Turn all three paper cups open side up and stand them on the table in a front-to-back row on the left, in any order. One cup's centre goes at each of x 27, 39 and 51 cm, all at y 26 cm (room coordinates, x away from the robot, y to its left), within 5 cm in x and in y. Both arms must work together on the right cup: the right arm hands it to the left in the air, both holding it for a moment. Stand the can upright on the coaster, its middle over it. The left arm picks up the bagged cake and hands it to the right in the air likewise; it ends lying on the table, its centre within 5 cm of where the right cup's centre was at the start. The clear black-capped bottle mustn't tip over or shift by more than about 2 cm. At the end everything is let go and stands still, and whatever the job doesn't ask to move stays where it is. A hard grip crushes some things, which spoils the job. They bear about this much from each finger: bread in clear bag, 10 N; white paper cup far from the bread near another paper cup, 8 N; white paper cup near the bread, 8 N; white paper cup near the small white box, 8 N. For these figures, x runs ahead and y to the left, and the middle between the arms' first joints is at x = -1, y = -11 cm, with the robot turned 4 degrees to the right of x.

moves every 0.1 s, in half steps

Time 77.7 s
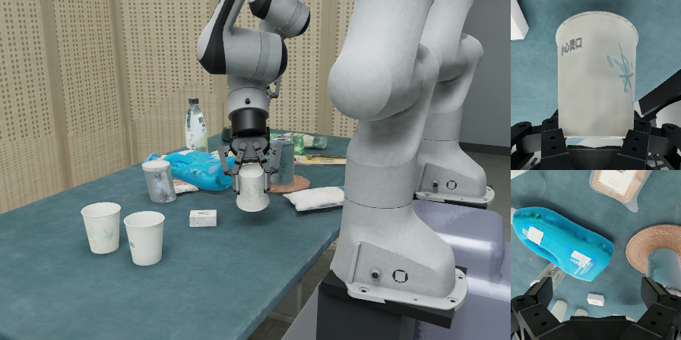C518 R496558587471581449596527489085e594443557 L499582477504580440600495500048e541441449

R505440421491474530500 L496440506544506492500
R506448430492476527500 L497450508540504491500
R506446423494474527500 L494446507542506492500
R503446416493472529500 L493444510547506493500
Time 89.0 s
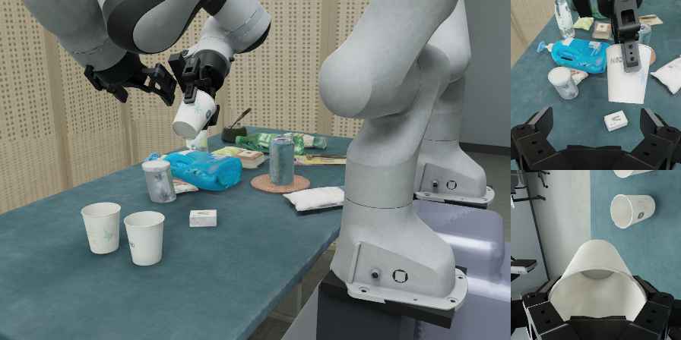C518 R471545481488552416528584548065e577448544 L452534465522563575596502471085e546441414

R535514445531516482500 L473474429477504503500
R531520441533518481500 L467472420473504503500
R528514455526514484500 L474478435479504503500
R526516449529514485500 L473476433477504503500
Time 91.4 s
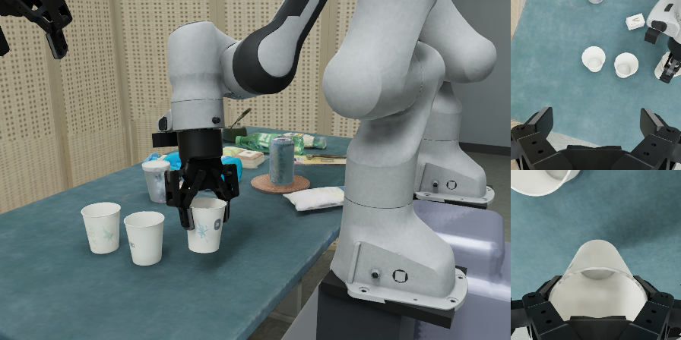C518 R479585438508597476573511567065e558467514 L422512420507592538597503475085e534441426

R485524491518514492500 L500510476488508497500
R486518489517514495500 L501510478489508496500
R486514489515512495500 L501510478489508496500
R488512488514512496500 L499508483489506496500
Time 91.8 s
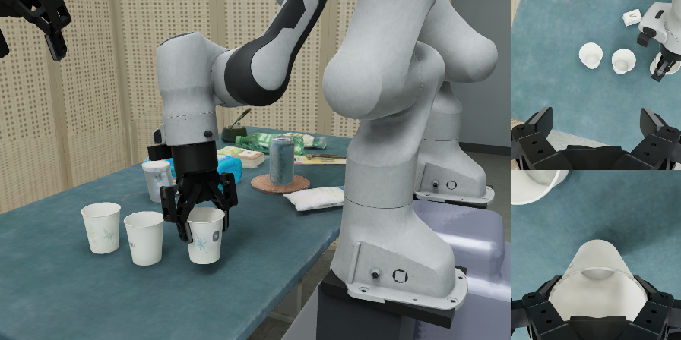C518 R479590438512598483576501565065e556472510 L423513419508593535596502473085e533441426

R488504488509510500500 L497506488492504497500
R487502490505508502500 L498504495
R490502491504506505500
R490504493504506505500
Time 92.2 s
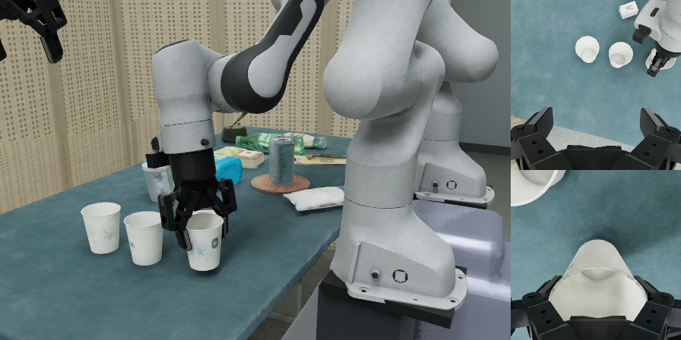C518 R479593437513598485577499564065e555475509 L422514417510594532596499471085e531441428

R490502493504506505500
R490498491504506505500 L503496501
R490492491502506505500 L503496503
R490488491502506505500 L502498504
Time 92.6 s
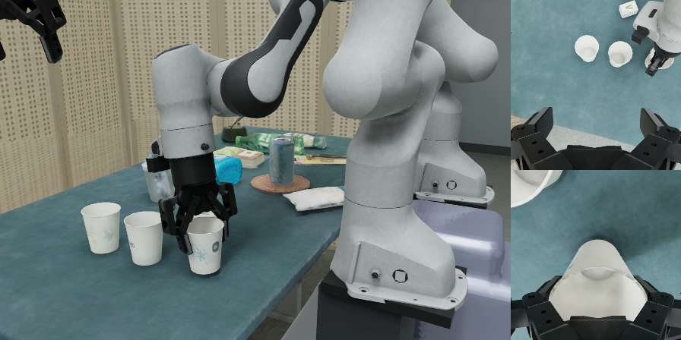C518 R479594437514598486577498564065e554475508 L422514417510594532596499472085e530441428

R490486491502506505500 L502498505
R490486491502506505500 L502498505
R490488493502504505500 L502498505
R494492496 L502498504
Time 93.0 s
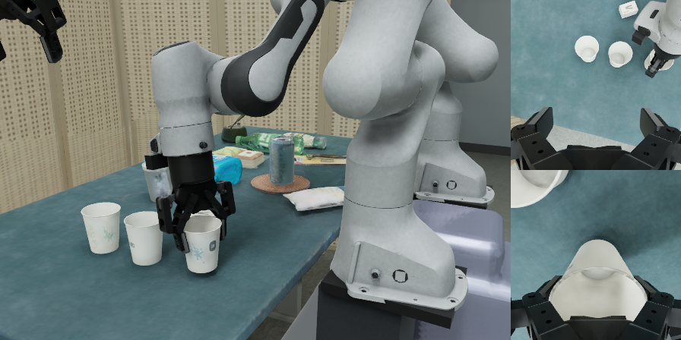C518 R478593436512598486578499562065e555475508 L422514417510594532596499471085e531441428

R497496499 L502498504
L503498503
L503498503
R502498504
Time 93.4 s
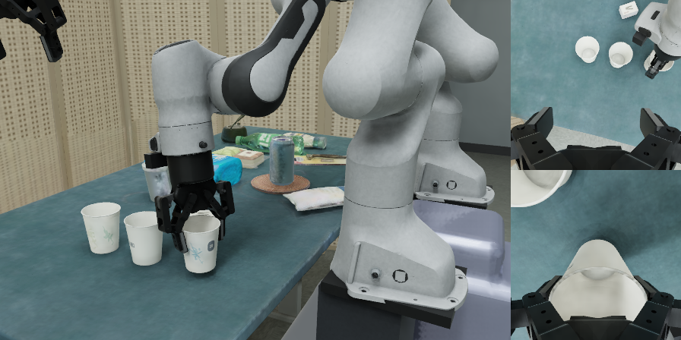C518 R477593436511598487578500562065e555475507 L422513417510594532596500471085e531441428

R503498503
R503498503
R503498503 L503504501
R503498503 L501504502
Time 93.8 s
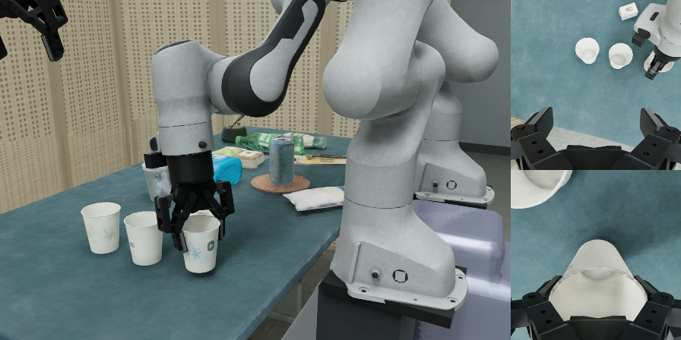C518 R477593436511598487578500562065e555475507 L423513417510594533596500471085e531441427

R503498503
R503498503
R503498503
R503498503
R503498501
hold
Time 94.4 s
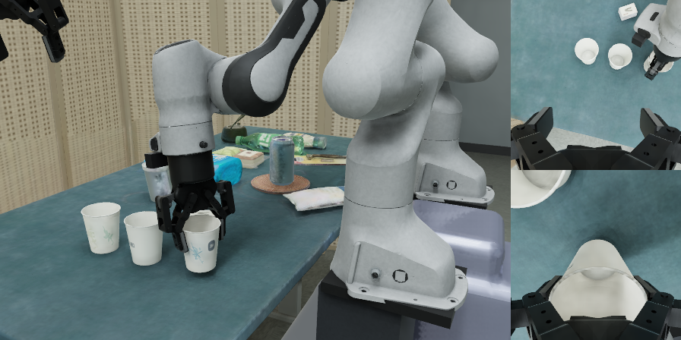C518 R477593436511599487578500562065e555475507 L423514418510594533596500471085e531441427

hold
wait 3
R500514500
R500526500
R500528500
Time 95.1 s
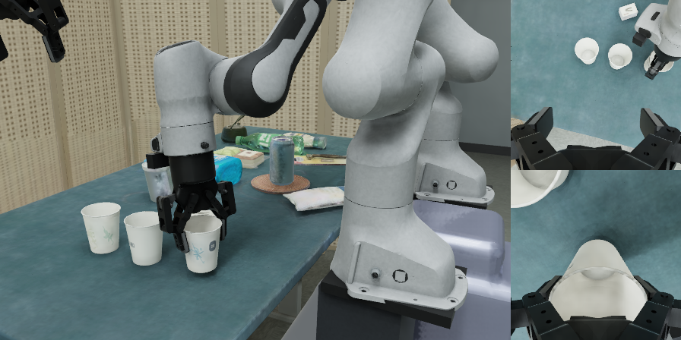C518 R478594436511599487578500562065e555475508 L423514418510594533596500472085e531441427

R497530499
R494524496
R491520495
R490516493499500498519
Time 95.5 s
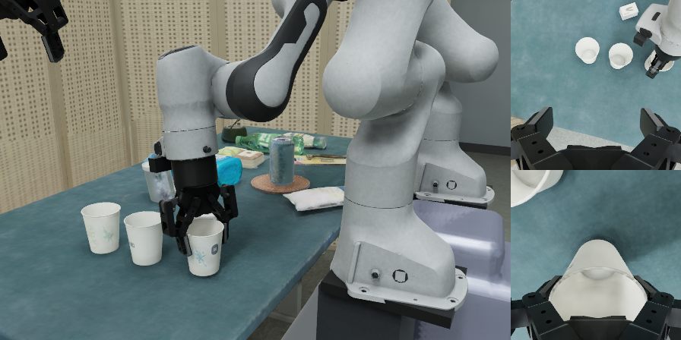C518 R478595437511599487578500562065e555475507 L423514418510594533596500472085e531441427

R490516493499500498519
R490514493499500498519
R490514493497500499508
R489496494
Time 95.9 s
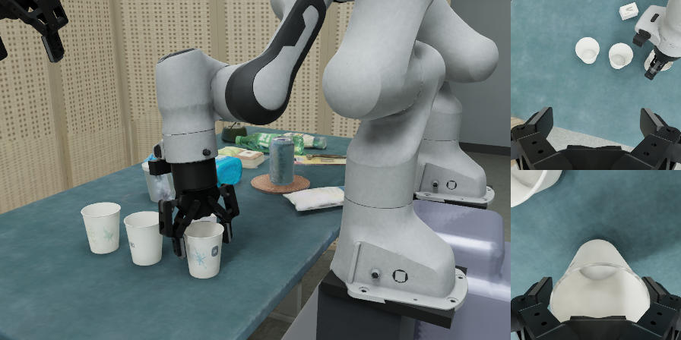C518 R478597437511599487579499562084e554476507 L423514418510594533596500472085e531441427

R488476497
R489428505
R494386511
R507352525
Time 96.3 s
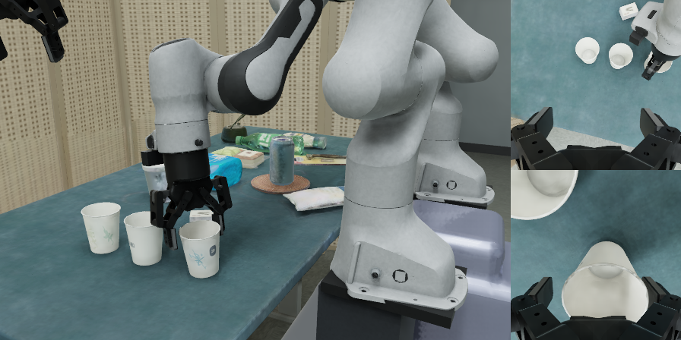C518 R475590437510598486579501561084e555474509 L423514418510594533596500472085e531441427

R520332537
R540334557
R557346571
R579370590
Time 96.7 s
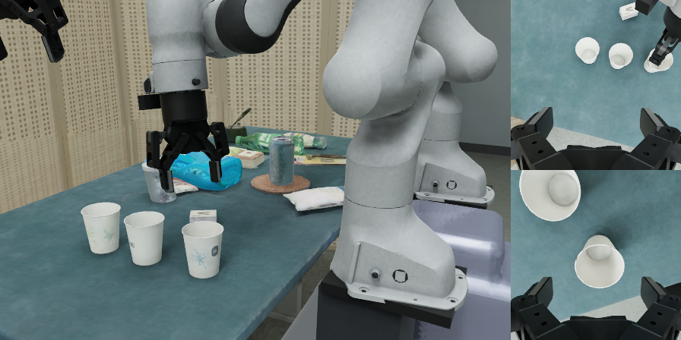C518 R474567443509599486579501561084e562463515 L423514418510594533596500472085e531441427

R592386602
R590416592
R583442575
R572462554498498495500
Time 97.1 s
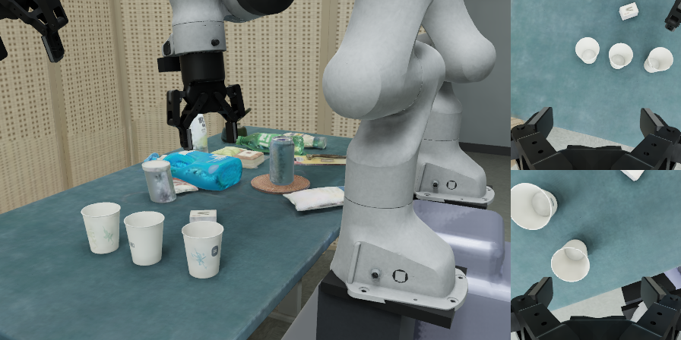C518 R481554456509599488579500561084e573453522 L423514418510594533596500472085e531441427

R563476538498496495500
R553482527496496495500
R548482520496496495500
R542484517496498495500
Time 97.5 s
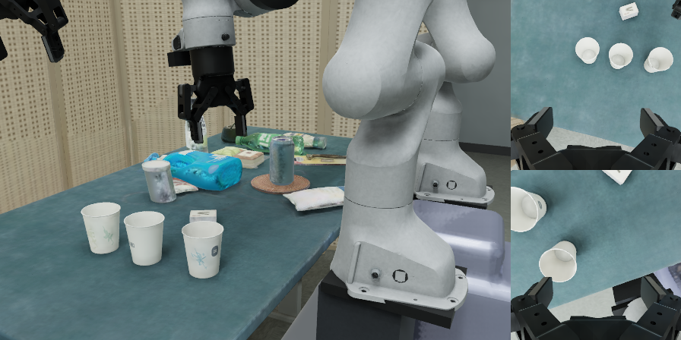C518 R485552459509599489579500561084e577450524 L423514418510594533596500472085e531441427

R540482515494498496500
R540482517494498496500
R539480520494498496500
R539480520494498496500
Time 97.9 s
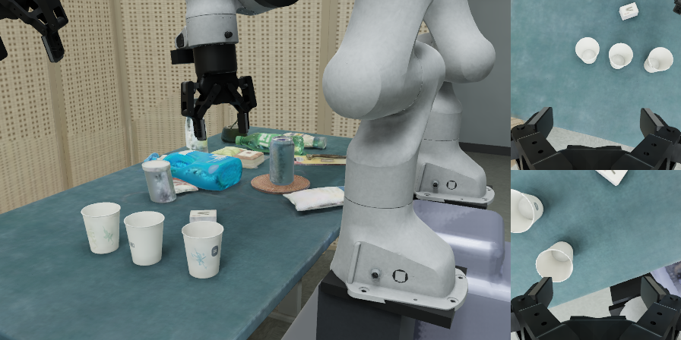C518 R486552461509599488579500561084e578449525 L423514418510594533596500472085e531441427

R537482514494496496500
R535486511496496495500
R535488506496496495500
R533490505496498495500
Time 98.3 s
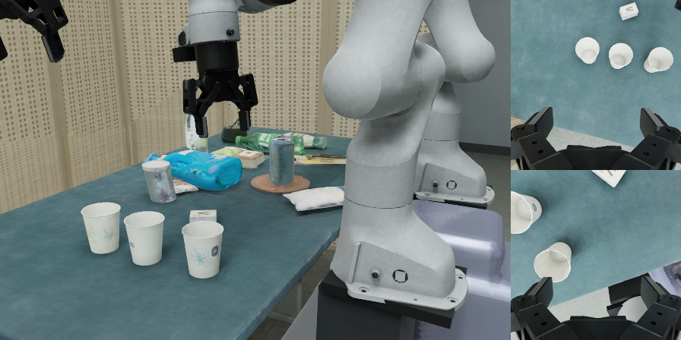C518 R486551462509599488579500561084e579448526 L423514418510594533596500472085e531441427

R532490503496498495500
R532488503496498495500
R528488505
R519490505
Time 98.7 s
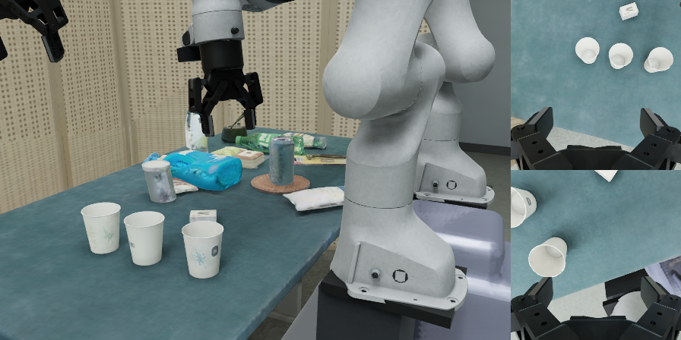C518 R490550463511599487579499562084e581447526 L423514418510594533596500472085e531441427

R511494504
hold
hold
R497504497
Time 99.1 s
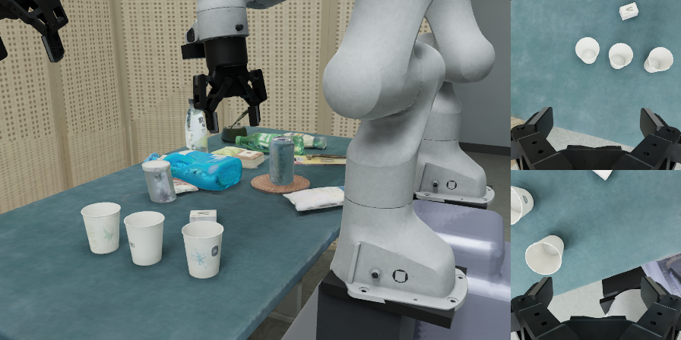C518 R491549463511598487579499562084e583446527 L423513418510594533596500472085e531441427

R494504496
R494504496
R494504496
R494504496
R494504496
R494504496
R494504496
R494502496
R494500496
R494500496
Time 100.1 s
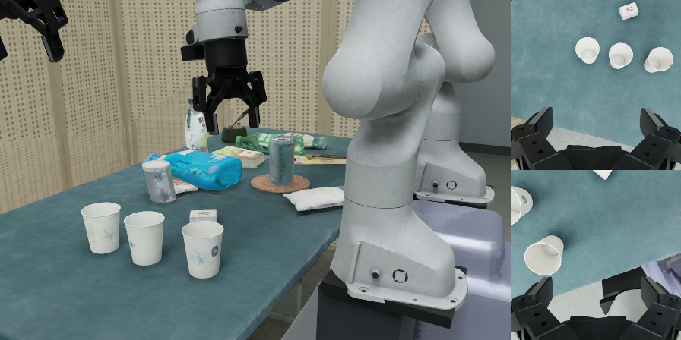C518 R491550463512598487579499562084e582447527 L423513418510594533596500472085e531441427

R497498497
hold
hold
hold
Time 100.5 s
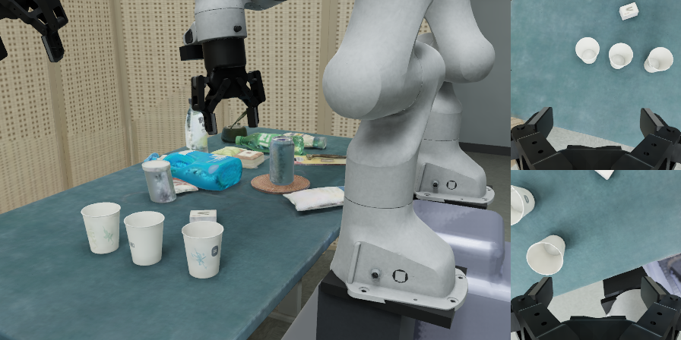C518 R490549463511598487579499562084e582447527 L423513418510594533596500472085e531441427

hold
hold
hold
hold
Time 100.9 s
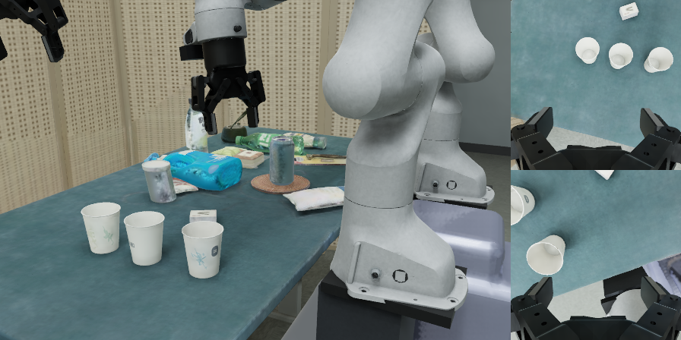C518 R490549463511598487579499562084e582447527 L423513418510594533596500472085e531441427

hold
hold
hold
hold
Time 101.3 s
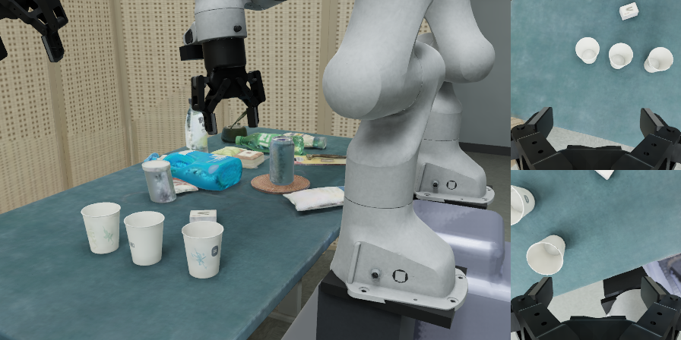C518 R490549463511598487579499562084e582447527 L423513418510594533596500472085e531441427

hold
hold
hold
hold
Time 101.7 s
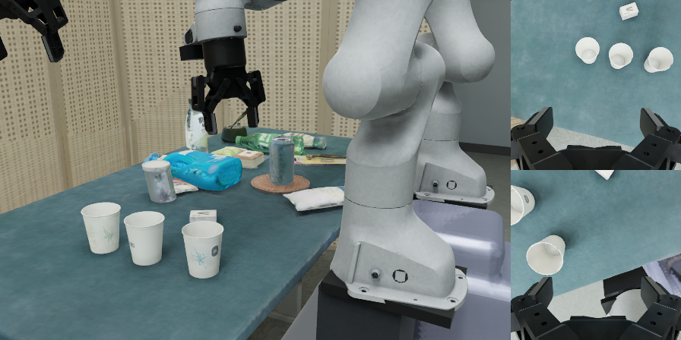C518 R490549463511598487579499562084e582447527 L423513418510594533596500472085e531441427

done
